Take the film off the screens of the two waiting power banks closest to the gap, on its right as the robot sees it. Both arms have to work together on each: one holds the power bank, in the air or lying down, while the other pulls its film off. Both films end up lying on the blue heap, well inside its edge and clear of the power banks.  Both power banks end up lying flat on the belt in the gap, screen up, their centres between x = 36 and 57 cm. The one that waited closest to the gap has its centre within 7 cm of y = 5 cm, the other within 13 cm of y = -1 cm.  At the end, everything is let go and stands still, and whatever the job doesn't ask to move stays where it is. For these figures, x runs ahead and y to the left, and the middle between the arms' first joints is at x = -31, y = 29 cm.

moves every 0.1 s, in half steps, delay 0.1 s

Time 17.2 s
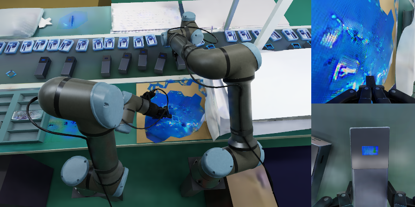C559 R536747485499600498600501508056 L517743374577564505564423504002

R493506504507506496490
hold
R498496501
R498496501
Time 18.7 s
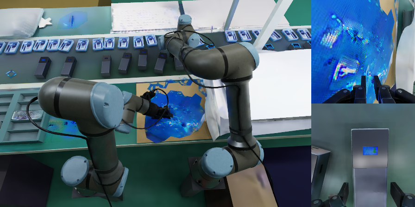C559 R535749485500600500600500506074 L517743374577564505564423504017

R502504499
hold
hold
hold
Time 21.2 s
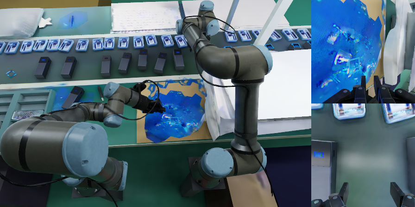C559 R579736496500600500598500522074 L506724373577564505564423504017

R682536511500482500500
R621526503500488500500
R557514501
R514506501
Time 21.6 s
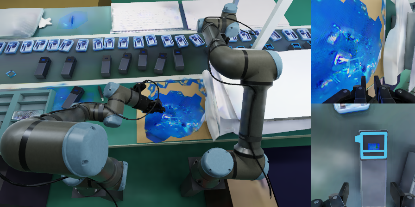C559 R599739497500600500596500529074 L506724373577564505564423504017

R500504500
R500504500
hold
hold
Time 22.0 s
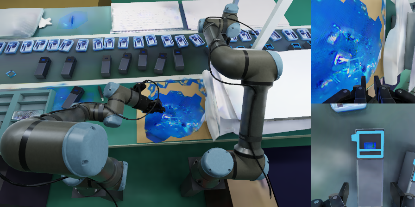C559 R599740497500600500596500529074 L506724373577564505564423504017

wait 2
R500512504
R501522509
R502524511
R501524506
R501528502
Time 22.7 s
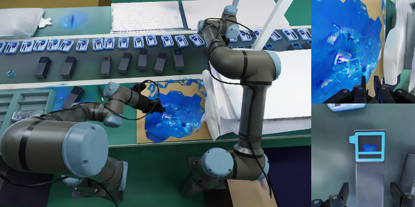C559 R599744498500600500596500529074 L506724373577564505564423504017

R500534500
R502536499
R502530499
R502518499497500499460
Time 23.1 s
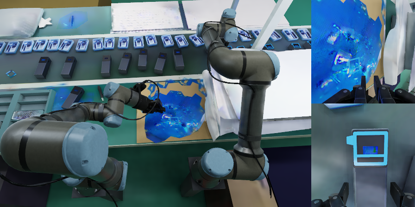C559 R599749498500600500596500529073 L506724373577564505564423504017

R502508499497500499460
R500502500499500498460
R499502498500500500460
R499502498500500500460
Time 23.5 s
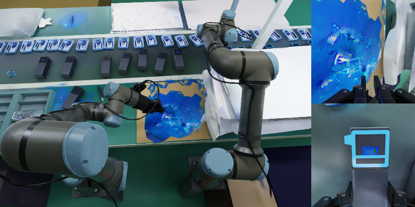C559 R599750498501600499596500529056 L506724373577564505564423504017

R499502498500500500460
hold
hold
hold
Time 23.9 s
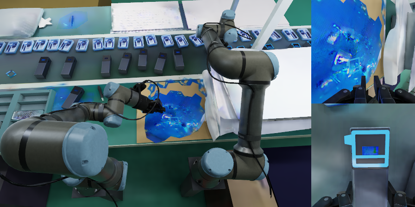C559 R599750498501600499596500529056 L506724373577564505564423504017

hold
R492462495
R484422493499500503490
R451398478495494515490
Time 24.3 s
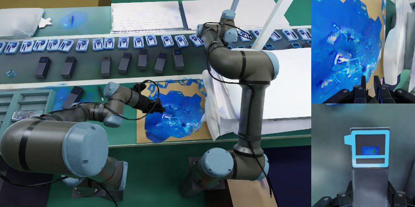C559 R599745497500600498596500529056 L506724373577564505564423504017

R423398470491488527490
R399412456486482532490
R397414457486482532490
R395418454486484532490
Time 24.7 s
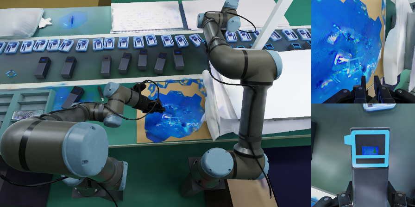C559 R583730490484598490591519536056 L506724373577564505564423504017

R396416456486484532490
R395416454486484532490
R396416456489484532490
R395418454488484533490
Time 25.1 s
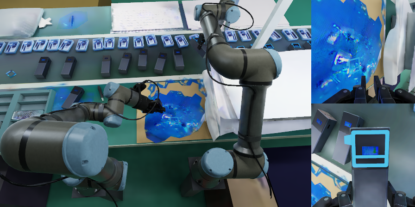C559 R562715480464590477580543542056 L506724373577564505564423504017

R395418454486484532490
R415432465490486525490
R438452472493490519490
R471476487498496508490
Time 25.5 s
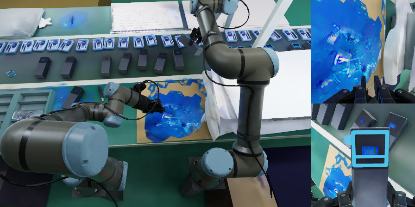C559 R549705475454583468570556545056 L506724373577564505564423504017

R487486494
R498492501
R498494501
R498494501
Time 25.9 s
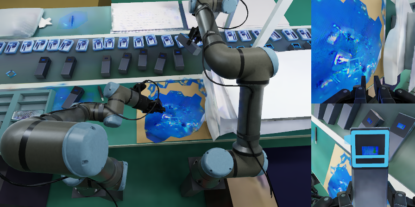C559 R547704474453582468569557545056 L506724373577564505564423504017

R498494501
R500496500
hold
hold
hold
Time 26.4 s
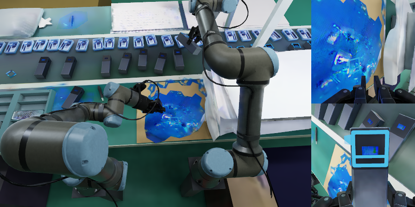C559 R547703474453582468569557545056 L506724373577564505564423504017

hold
L500498507
L501492525498498501500
L504484553498496504500
L506476583497492507500
L510468609498490508500
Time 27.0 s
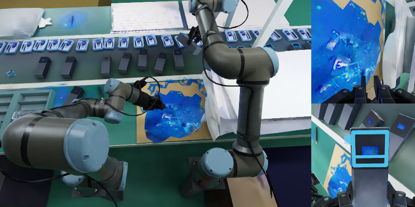C559 R547703474453582468569557545056 L507721384575566506566425507017

L512462631498488508500
L518456648498486508500
L522454662498484508500
L528450673498482508500
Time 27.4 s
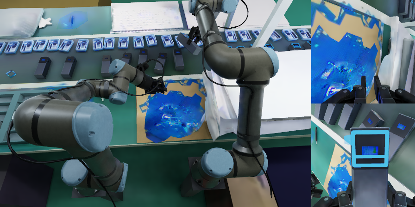C559 R547703474453582468569557545056 L510714407571570511568428512017

L531450678497480507500
L535448680497478507500
L539450675499476505500
L543450671499476505500
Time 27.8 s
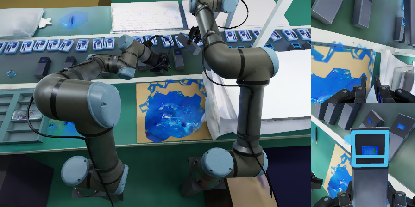C559 R547703474453582468569557545056 L516704439566573520569431523017

L544454661500478504500
L545456651499478503500
L544462635501478502500
L542466619500478500500
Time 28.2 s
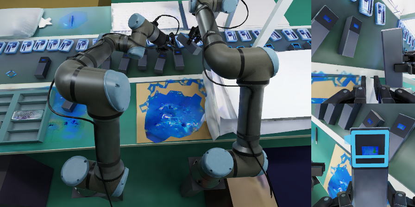C559 R547703474453582468569557545056 L524696467561574529566433532017

L539470603502482499500
L533474585501484497500
L529480567502486499500
L520486549500490500500
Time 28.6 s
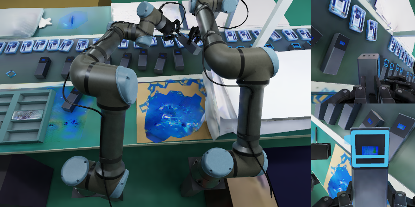C559 R547703474453582468569557545056 L530691484558573536562432539017

L513492529
L505498511
hold
hold
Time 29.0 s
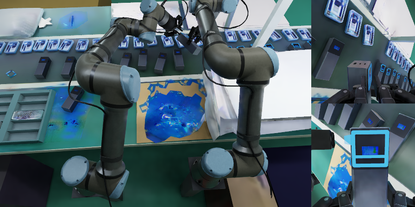C559 R547703474453582468569557545056 L532690488557573537561432540017

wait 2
L505508504
L511516507
L515520510
L514518508
L509510506502498499483
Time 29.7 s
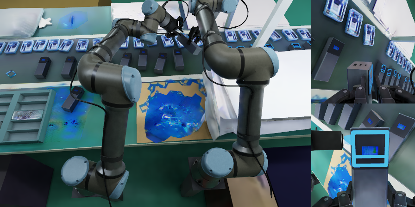C559 R547703474453582468569557545056 L534693489557573537561432540017

L504506502502498499483
L501502502500500500483
hold
hold
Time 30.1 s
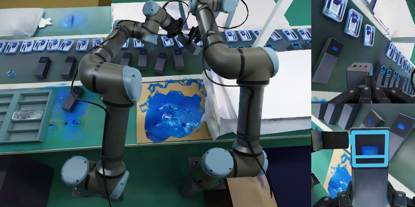C559 R547703474453582468569557545056 L535693489557573537561432540002

hold
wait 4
L502494503
L506486506
L513474511
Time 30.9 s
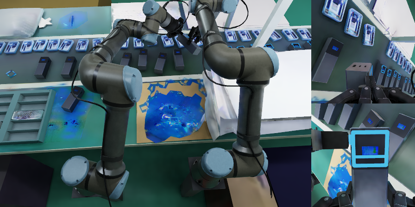C559 R547703474453582468569557545056 L535692490557573537561432540002

L519466512
L507456503
L489448493
L458438474
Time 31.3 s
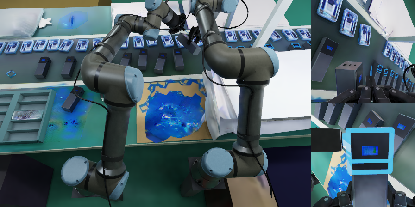C559 R547703474453582468569557545056 L536686490557573537561432540002

L440430464
L427432453
L427434453
L424436452
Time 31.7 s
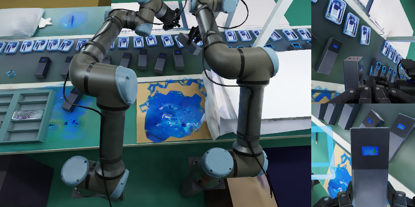C559 R547703474453582468569557545056 L525674483557573537561432540002

L425436454
L452458471
L478480487
hold
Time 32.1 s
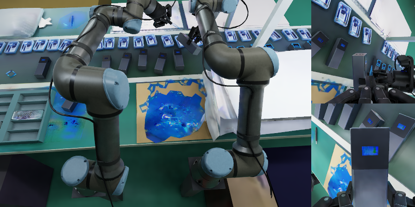C559 R547703474453582468569557545056 L516667477557573537561432540002

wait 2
L500506496
L502528487500504500498
L505560474500508500498
L509590457499516498498
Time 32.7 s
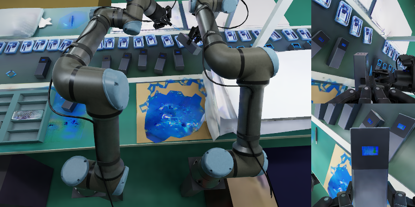C559 R547703474453582468569557545056 L516674474558573535563432538002

L509616438499518498498
L509636419501522497498
L508648397501524497498
L507654376502528496498
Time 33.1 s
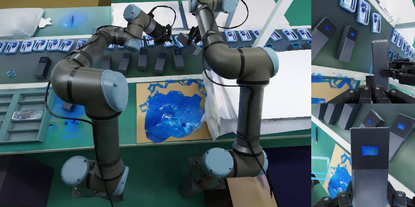C559 R547703474453582468569557545056 L518695461563572528566431530002

L504654357501528495498
L501648340501528495498
L498636328500526493498
L497620322502526492498
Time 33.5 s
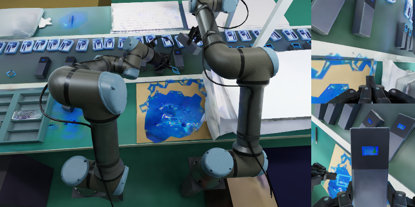C559 R547703474453582468569557545056 L518722433569570516568429518002

L495604323502524492498
L493584331503522493498
L493564347503518493498
L495546369503514493498
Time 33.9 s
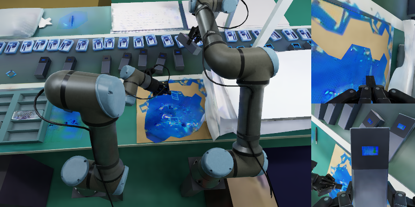C559 R547703474453582468569557545056 L517740399575566507566425507002

L495532400503510493498
L498518438502506496498
L498506473
L500500496
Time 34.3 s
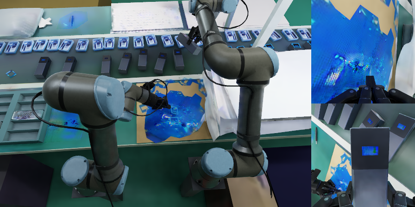C559 R547703474453582468569557545056 L516743389576565505564424504002

hold
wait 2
R502508503501502497490
R508534509501506490490
R519568519503512477490
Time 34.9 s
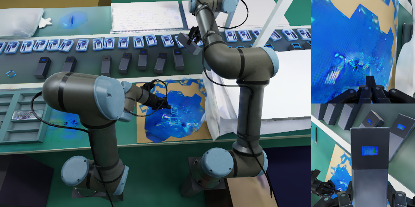C559 R548707475455584469572554543056 L516743388576564505564424504002

R527598526504518465490
R536616532509526457490
R542624535511532453490
R548622536516536453490
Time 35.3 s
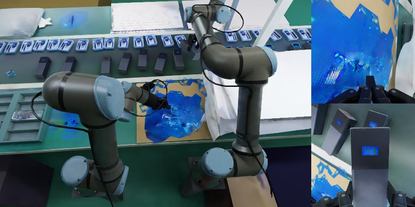C559 R554725480471593478587535534056 L516743388576564505564424504002

R547612535519538454490
R545598529520538460490
R538576524520536467490
R531554516519528477490
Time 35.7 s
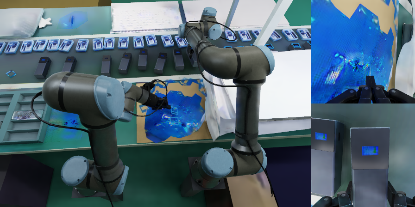C559 R563745486495600495599505512056 L516743389576564505564424504002

R518532510514518484490
R508512505507508493490
hold
hold
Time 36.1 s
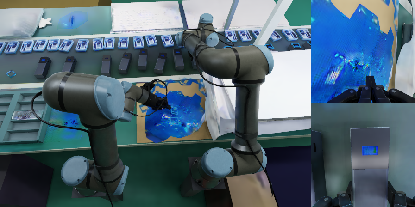C559 R565748487500600500600500506056 L516743389576564505564424504002

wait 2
R500506500
R500514500
R500512500500500500518 L500500500500500500516
R501510497499500498518 L500500500500500500516
